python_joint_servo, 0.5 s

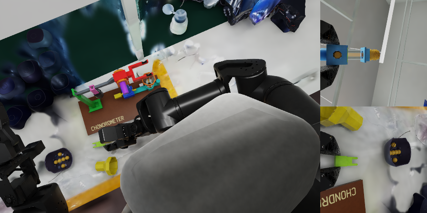R joints -51 -13 98 -96 -51 34 -8, 245 232 14, 7 70 -71, 99 -11 0, 21. L joints 42 35 16 -121 -136 39 0, 401 398 403, 91 -3 42, 8 99 -11, 36. Camera 145 34 873, 19 -7 -98, -34 -94 0
right.servo_j([-0.887, -0.219, 1.712, -1.680, -0.882, 0.586, -0.137])
right.gripper.move(0.021)
left.servo_j([0.739, 0.614, 0.284, -2.105, -2.382, 0.685, -0.004])
left.gripper.move(0.036)

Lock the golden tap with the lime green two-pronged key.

right.servo_j([-0.920, -0.235, 1.679, -1.767, -0.936, 0.658, -0.176])
right.gripper.move(0.000)
left.gripper.move(0.000)
